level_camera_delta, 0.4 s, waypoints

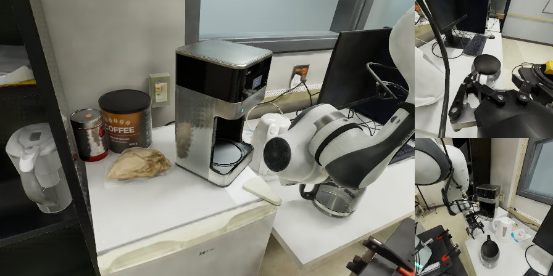R 411 462 567, 75 48 46, 57 -10 -82, 88. Camera 659, 4 54 84, 100 -7 0

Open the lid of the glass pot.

R501502498498504497500
